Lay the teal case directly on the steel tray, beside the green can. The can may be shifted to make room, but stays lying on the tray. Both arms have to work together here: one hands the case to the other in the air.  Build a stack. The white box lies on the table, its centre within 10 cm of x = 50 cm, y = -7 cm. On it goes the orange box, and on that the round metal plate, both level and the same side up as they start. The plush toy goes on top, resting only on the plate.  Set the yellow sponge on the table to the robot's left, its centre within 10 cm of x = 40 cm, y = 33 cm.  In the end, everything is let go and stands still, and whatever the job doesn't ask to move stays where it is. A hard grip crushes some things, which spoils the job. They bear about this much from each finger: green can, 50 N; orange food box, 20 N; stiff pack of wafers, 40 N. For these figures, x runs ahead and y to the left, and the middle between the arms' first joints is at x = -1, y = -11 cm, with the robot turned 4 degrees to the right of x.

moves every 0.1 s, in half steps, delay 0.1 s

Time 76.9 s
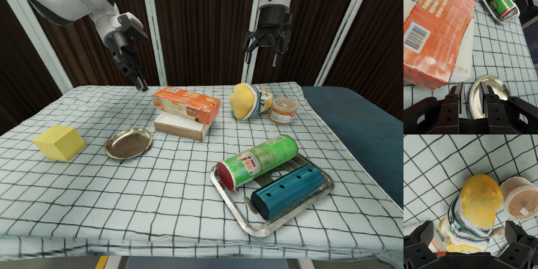C539 R551546398490596472582492444084e559461298 L449552372542571444483445418020e427453302

R531554501492492491500 L404568493453470570500
R519532494493496490500 L427568488459476562500
R513514494493498490500 L458550492474486543500
R513506491493498490500 L479528498484492530500
R512508489493500490500 L491500508493496520500
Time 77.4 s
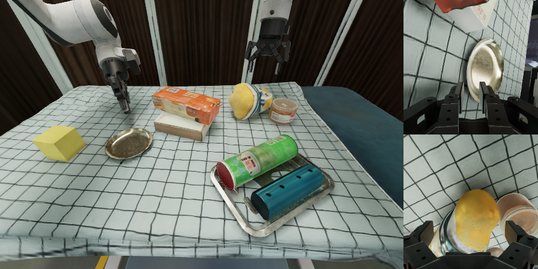C539 R555552400491595471586492449084e560470302 L435569366529566431516426435020e428467309

R513512488493500490500 L492480515498498515500
R510516491495500491500 L492472521501498513500
R505512493496502493500 L490470522499498511500
R500506497497502494500 L491472519499498511500
L491472519499498511500
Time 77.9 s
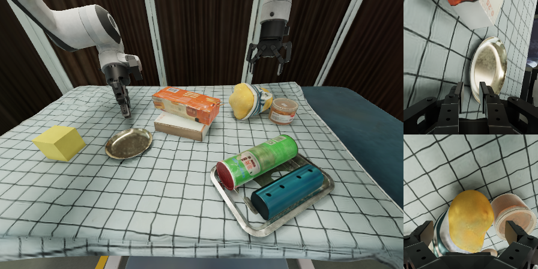C539 R557554399495595468586488450084e560472302 L435571366527566430519425437020e429469310

R499496501 L492474515500500508500
R501496501 L497482508
L500490503
hold
R503500497 L500502497
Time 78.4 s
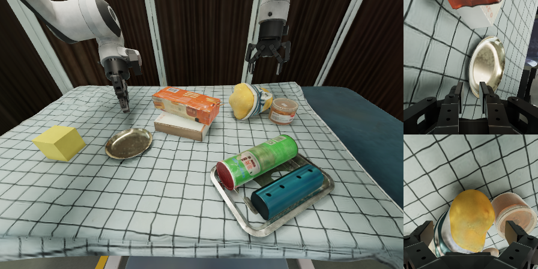C539 R556553399496595468585486449084e560472302 L434567368525567430522426437020e430469310

R503500497 L497504497
L499504499
L499504499
hold
hold
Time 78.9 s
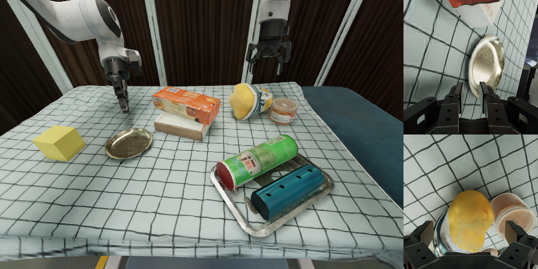C539 R557553399496595468585486449084e560473302 L434568368524567430523426437020e430469310

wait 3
R502524493496500498500 L505514487
R505546487490500498500 L508526473
R506568483489500497500 L513544455
R508582485492500497500 L518556443
R505578487 L521548443
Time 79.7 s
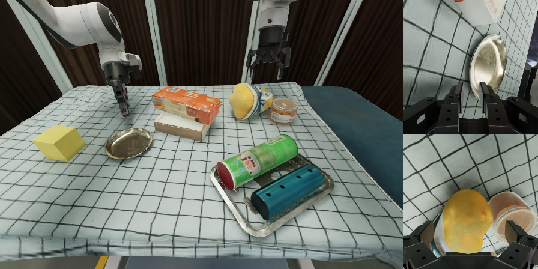C539 R557559396497593463585483450084e560475303 L434572365525566429523425438020e430469310

R503570492 L521532449
R502560490 L520516457
R501554489 L519508464506500497500
R501546486 L517504468506500497500
R501540486 L517506468506500497500
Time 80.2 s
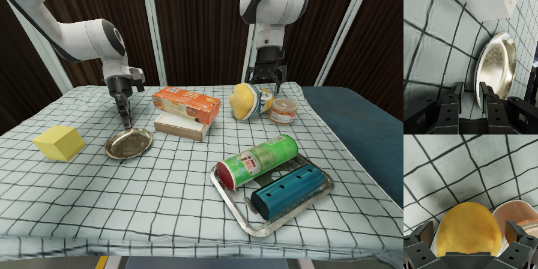C539 R557572393497592461585482450084e560478304 L436579359524565428523424439020e431467309

R501524489 L515506472
R500508494 L514506477
R501496499 L514506479
R501490501 L512506481
R501490501503500497460 L512506484504500499480
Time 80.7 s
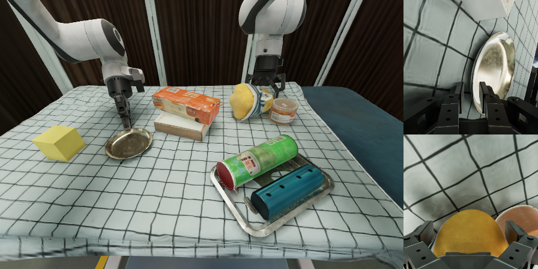C539 R557577391497592461585482450084e560477304 L436579357524566429523425438020e431465309

R501490501503500497460 L512506484504500499480
R501494501503500497460 L512504484503500497483
R500496500501500499460 L509498486500500497492
R500484497500500500460 L505480490
R499472499500500500460 L500462494
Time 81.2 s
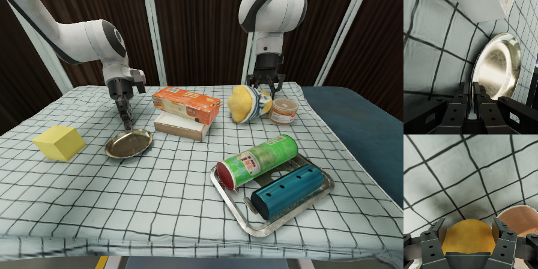C539 R558576392498593463585482450049e560475303 L438580355524567430522426437004e432462307

R497442500501512499460 L500424500501496499500
R496418498503524500464 L500392503501494499496
R486388494503550500473 L514364512501484501496
R478366488503570503482 L527348518500472503496
R467354479500584506491 L551356535498462504496
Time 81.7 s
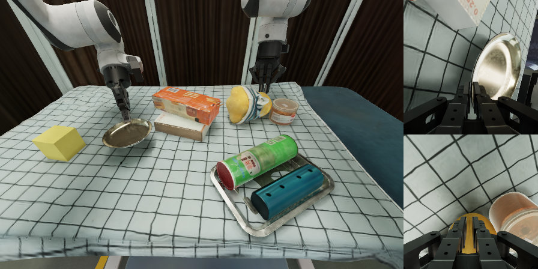C539 R557565393495594466576481438005e560467300 L440568357527569433523427435004e432455303

R457352471497590508500 L567370544497456503496
R449370465494580508500 L585398558494454503496
R444388462492570510500 L597420568493452501496
R448426466493546507499 L608444577490454501496
R455456471494528508499 L613462589489456499496
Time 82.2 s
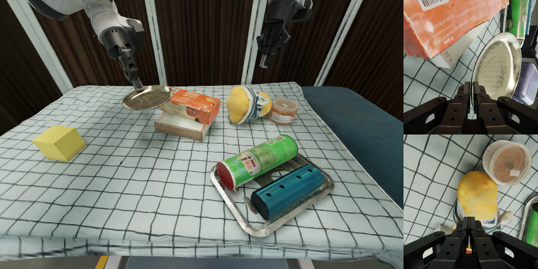C539 R550540390479594473538483409001e561450292 L454547366544570444540429442004e433446298

R467482481495514507499 L603490590489462499496
R476496492497506506499 L593514591489468499496
R484502501500504506499 L562534571492478500496
R487500506500504506499 L537544556493488501496
R487498509503502506499 L514534539493494501496
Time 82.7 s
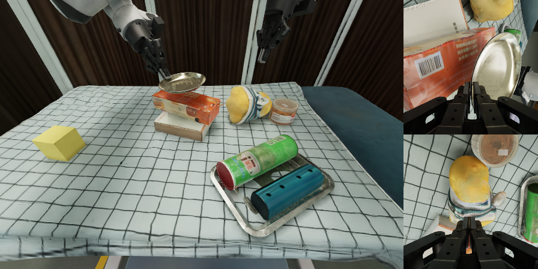C539 R547536386476593472531480407001e560445288 L472545377556568452549427453004e436449300

R488496511503502506499 L504520531493496501496
R490496509 L501506528496496501496
R493498507 L500500527
R497498506 L500498524
R498498504 L499498523
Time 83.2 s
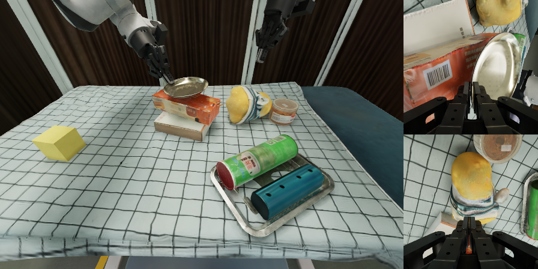C539 R545536387474593474530482406001e560445288 L473549379556568452551426455004e436453302

R498500504 L500498521
L501494518
L499488517
L498484513
L497484508
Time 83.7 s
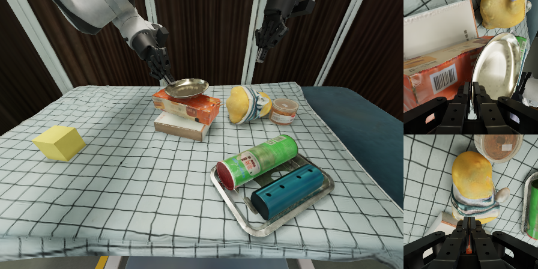C539 R545536387474593474530482406001e560445288 L473550381556567452551426457004e436456304

L498488504
L500496500
L502500496
L500502494
L500502494
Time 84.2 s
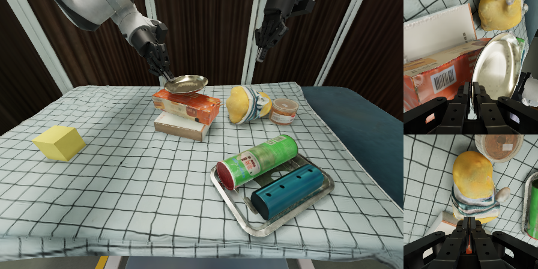C539 R545535387474593474530482406001e560445288 L473548382556567452551426457004e436456304

L500502494
L500502494
L500502494
L500502494
L499502496
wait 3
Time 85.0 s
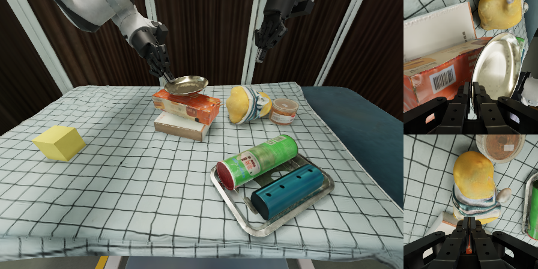C539 R545536387474593474530482406001e560446288 L473549381557567451551425457004e436456304

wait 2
R517510490503510500540 L488504508502500509496
R536522480507520499540 L479510516505500517496
R567548466517548504540 L479518516505500520496
R590566445524570505540 L484524515503500516496
R594572428524578508540 L490526512502500511496
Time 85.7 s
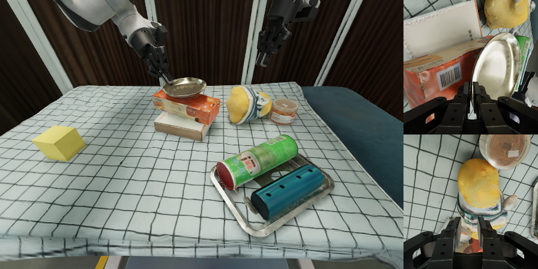C539 R549541389470594482521488403025e562444286 L471550382554569452554428457004e436456304

R588570415522574510540 L494530511502502509496
R553554422514554506540 L495528510502502509496
R523540436508536503539 L497526508502502509496
R502516455506518500530 L497522508501502507496
R494502470504510499521 L497518508501502507496
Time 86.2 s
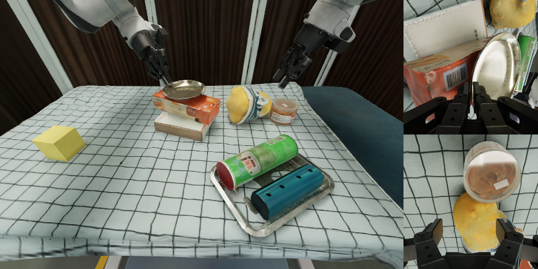C539 R563554382462593503486498401068e566436279 L471552382553570453555429456004e436457305

R494492478504506499513 L495516507501502507520
R497490481504506499500 L494514508501502507520
R498490483504504499500 L497512508503500506518
R498492483 L500510508501500504510
R497494481 L492496515
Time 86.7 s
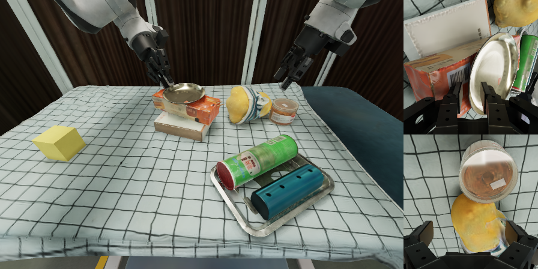C539 R562554380463593506484499401085e566435277 L471554383551572453556430456023e437457305

R497498484 L485482519
R499500490 L473466527
R500502497 L467454530
L457432536
R501502504 L450418540
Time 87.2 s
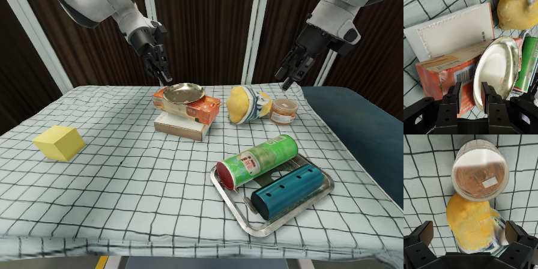C539 R562554378463593507483500402085e565433275 L468550387550574454558433455024e436458306

R501502504 L448412541496502496540
R501502504 L450414540497502497540
R501502504 L462434532497502497540
R501502504 L473452524497502497540
R501502504 L487474515496502496540
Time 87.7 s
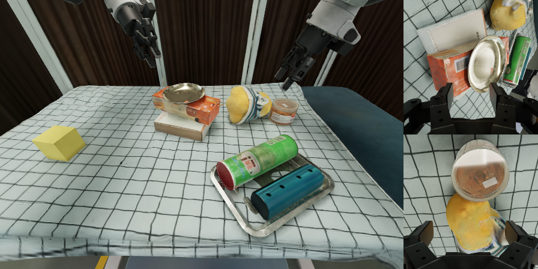C539 R562554378463593507483500401085e565433275 L460535393550574454558433454048e432463308

R501502504 L493488507494502497532
R501502504 L496494501496500496524
R501502504 L496496498496500496515
R501502504 L497492497496500496506
R501502504 L497488497
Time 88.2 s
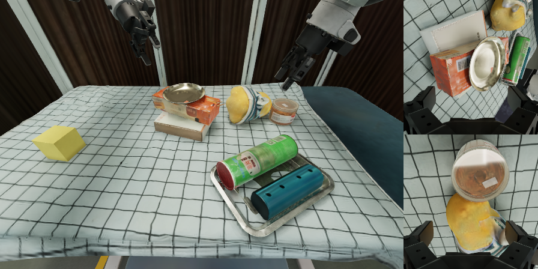C539 R562554378463593507483500401085e565433275 L459535395549574454558433455085e431467309

R501502504 L497488497
R501502504 L497492500
hold
hold
L504502499
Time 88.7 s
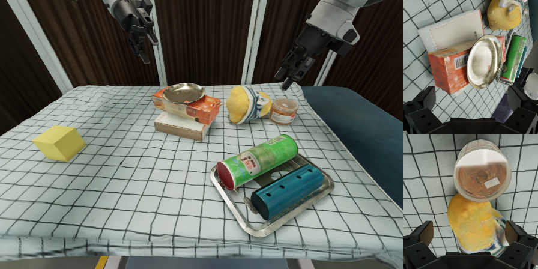C539 R562554379463593507483500401085e565433275 L458533395551572453557431456085e430468310

L504502499
hold
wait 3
R493520498
R486542499499502501500
R477566502
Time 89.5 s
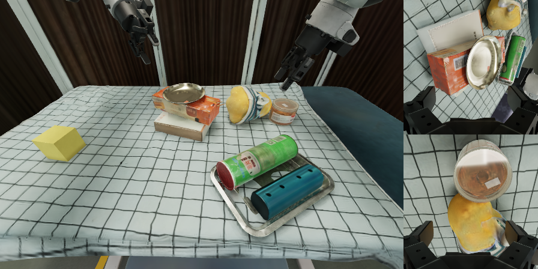C539 R562555379463593507483500401085e565434276 L458533395551572453557431456085e430468310

R470582506
R467580508
R468572510
R471562513
R472554514
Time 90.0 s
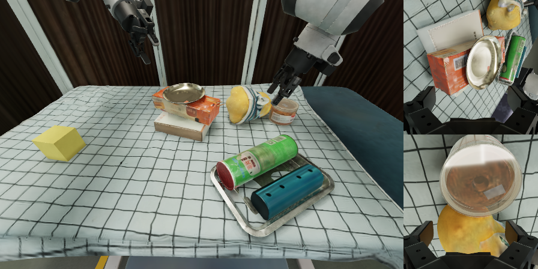C539 R557568378462592505482498402085e565439282 L459533395551572453557431456085e430468310

R477548513
R480542513
R484528512
R487518509
R488512508
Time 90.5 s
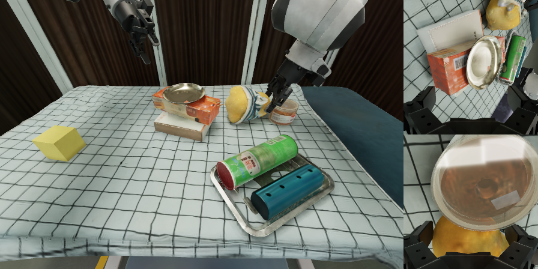C539 R555575379462592505482498402085e564443285 L459533395551572453557431456085e430468310

R490508507
R491504505501502499460
R494502503501502499460
R497500500501502499460
R499500499500500500460
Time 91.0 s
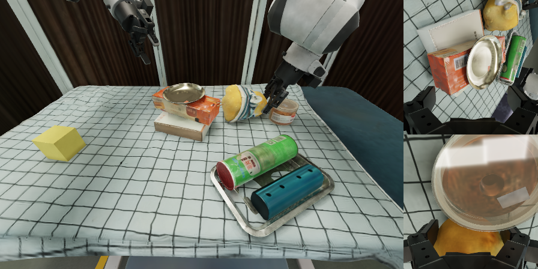C539 R554576380463593507482500402068e564444286 L458533395551572453557431456085e430468310

R500500497499500499460
R503498497499500499460
R500482497499500499460
R497464497499500499463
R496438496499504499473
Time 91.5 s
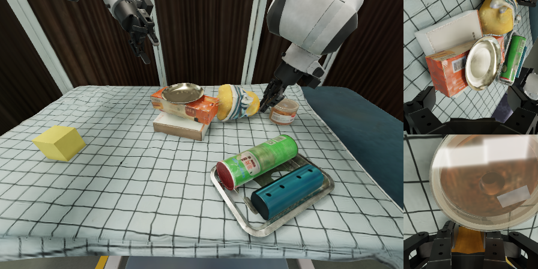C539 R553576380463593507482500402023e564443286 L458533395551572453557431456085e430468310

R493412495499508499482
R481378488496518498491
R469354477494526497500
R441348462493532495500
R419352449493538495500
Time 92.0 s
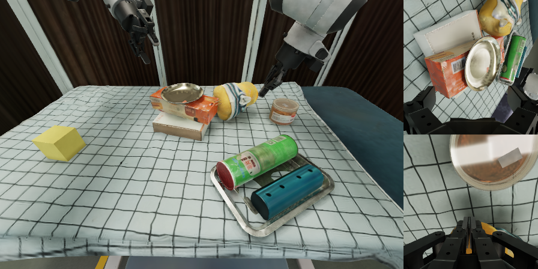C539 R551561384464592513472502404001e562437280 L458533395551572453557431456085e430468310

R391378437492542497499
R376402429493544498499
R366436427494546497499
R360462427496546498499
R358488427496544498499
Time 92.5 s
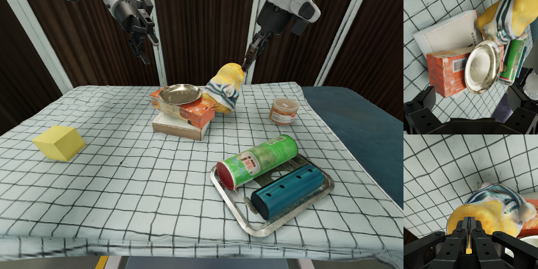C539 R530539380468592521448502415001e554426265 L458533395551572453557431456085e430468310

R352510424494542500499
R363532427492534500499
R377548430492528500499
R419554441492518497499
R455556454490512495499
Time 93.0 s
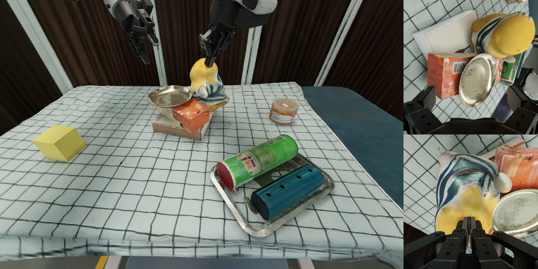C539 R502535373471591530430501429001e547423258 L458533395551572453557431456085e430468310

R486550467492506494499
R505534485495504494499
R514516495
R514504498
R513500499
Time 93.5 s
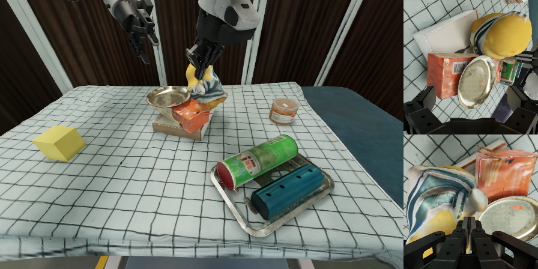C539 R496542368473593526428499430001e545424259 L459533395551572453557431456085e430468310

R513500499
R513500499
R511500498
R510500496
R507500496
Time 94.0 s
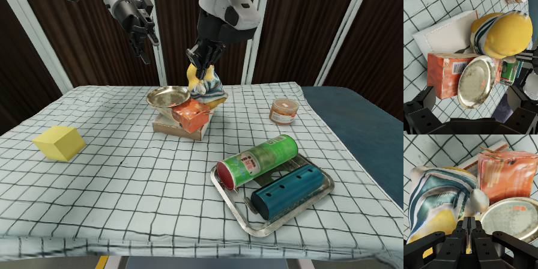C539 R497542368474593527428500431001e545424259 L459533395551572453557431456085e430468310

R504498496
R502498496
R500496497
R500496497
hold
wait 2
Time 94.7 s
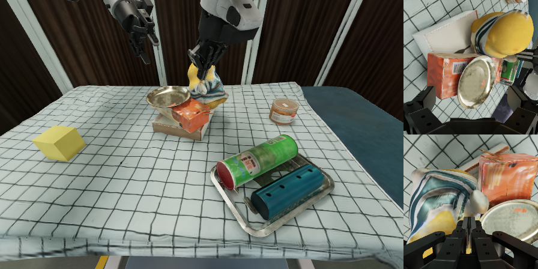C539 R498542368475593527427500431001e545424259 L459533395551572453557431456085e430468310

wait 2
R501494499
R502490496
R503484494
R505480493
R506480492
R506480489
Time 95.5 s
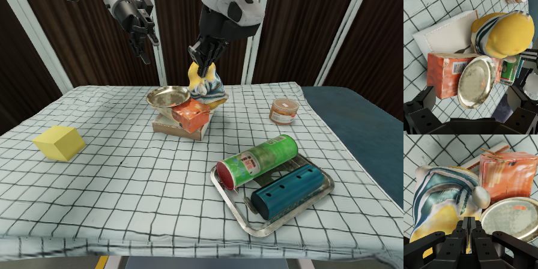C539 R499540368475593528427501431001e546423258 L459533395551572453557431456085e430468310

R503488489
R502494490
R500498492
R499500493
R499502493
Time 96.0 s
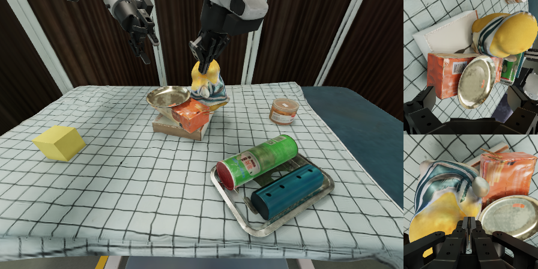C539 R499537367475592528427501431001e546423256 L459533395551572453557431456085e430468310

R499500496
hold
hold
hold
hold
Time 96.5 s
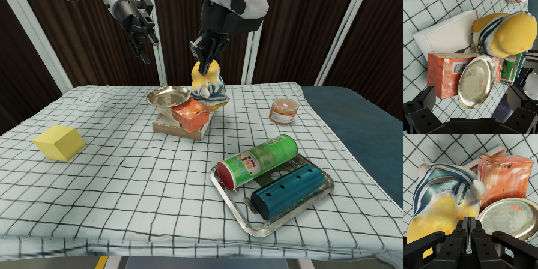C539 R499538366475593527428500431001e547422256 L459533395551572453557431456085e430468310

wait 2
L503490500509510495500
L507482499516520491500
L521470497533542483500
L537460493545558478500
L549462488552572474500
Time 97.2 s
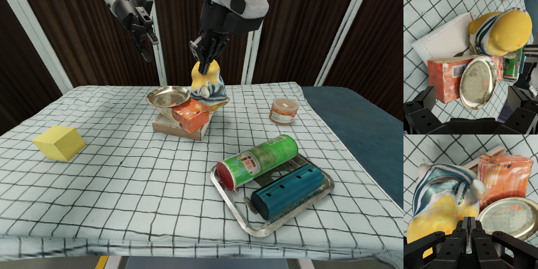C539 R499537366475593527428500431001e547422256 L460531396550573454546433442085e431466309

L552466483555580474500
L549474480554584476500
L545480478554586476500
L542486478552588477500
L539488478551588478500
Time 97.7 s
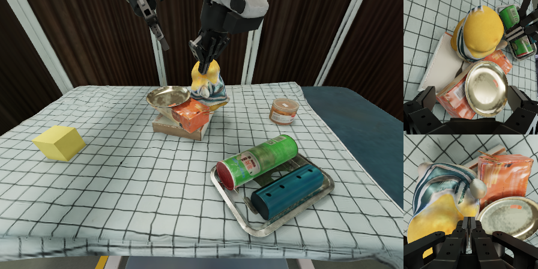C539 R499537367475593527428500431001e547422256 L470526395543580459498455411085e436458305

L539490478548590478500
L539490478548592478500
L541490479546592480500
L541492479545594481500
L543492479543594482500
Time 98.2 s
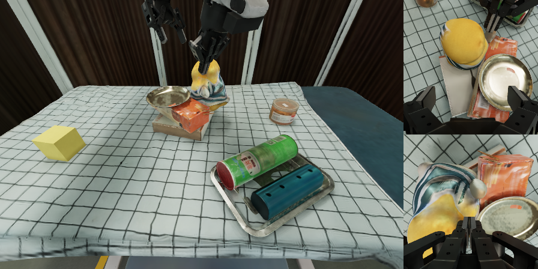C539 R499537367475593527428500431001e547422256 L480524393535586463443488419085e439451301

L545494478542596484500
L548496478540596485500
L549496477537596488500
L555502474529580490500
L558506472523562493500
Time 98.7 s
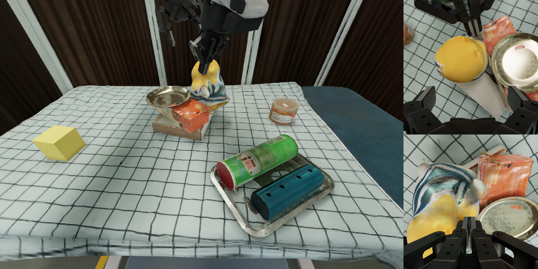C539 R499537367475593527428500431001e547422256 L490524391525591468407514466085e443446297

L548510473514538498500
L534514475510522502500
L514508482506510503500
L499502490506506503500
L490496495504504504500
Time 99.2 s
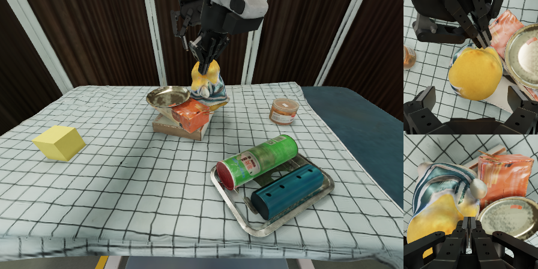C539 R499537367475593527428500431001e547423256 L500527386522592469403519486085e446445295

L489494499
L489492499
L489494499
L493494498
L496496498
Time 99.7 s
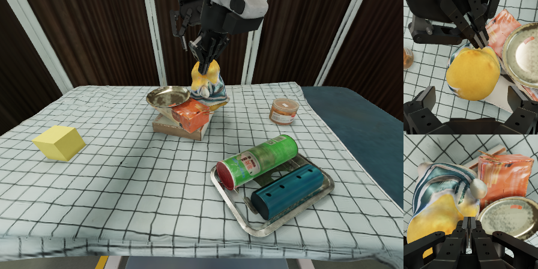C539 R499537367475593527428500431001e547423256 L499526386520593470402517488085e446444295

hold
hold
hold
hold
hold
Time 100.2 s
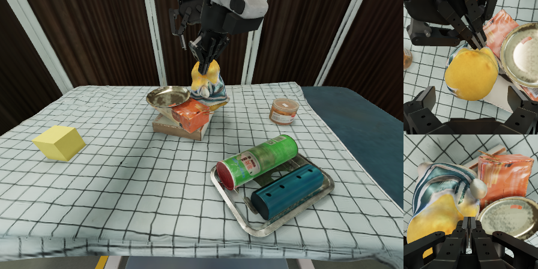C539 R499537367475593527428500431001e547423256 L498526386520593470402517489085e445443294

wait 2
L504506502500510500500
L506512500501522501500
L510520499501540501500
L514526498500552503500
L517530498496560504500
L520530501494562505500
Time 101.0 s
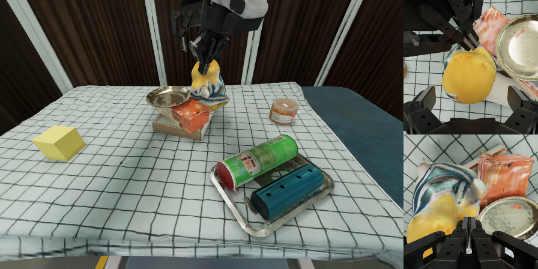C539 R499537367475593527428500431001e547423256 L499528384513594470402516507085e446444295

L521530505493560504500
L520532507491554502500
L515536505493538501500
L510540502493522501500
L506542497494510500500
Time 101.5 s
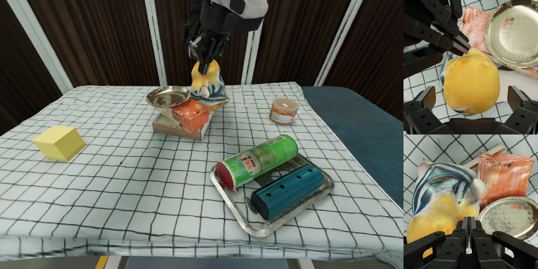C539 R499537367475593527428500431001e547423256 L501533382500594466409514538085e451450298

L502542496494504500500
L502540496
L502538496
L502534496
L500530497
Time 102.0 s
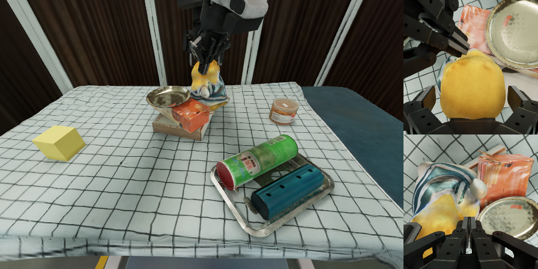C539 R499537367475593527428500431001e547423256 L502539381499593464410514540085e451452299

L500528497
L499526499
L499520499
L497516500
L497508503500502500460
